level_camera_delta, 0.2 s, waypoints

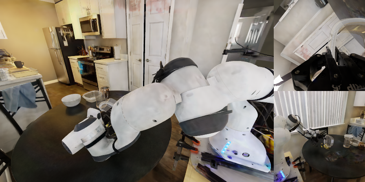R -132 389 626, 45 0 89, -61 72 32, 13. Camera 564, -1 41 91, 100 1 0

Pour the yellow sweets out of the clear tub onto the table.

R503499504496500502488
